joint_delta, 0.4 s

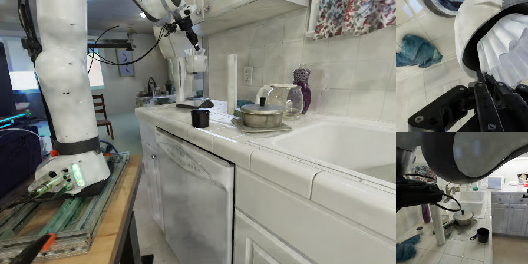R joints 21 9 36 -93 -24 130 61, 461 566 345, 46 29 -84, -17 96 24, 2. Camera 285 -617 198, 13 95 -28, 99 -15 -3

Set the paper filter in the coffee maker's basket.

R502499493463461532542498
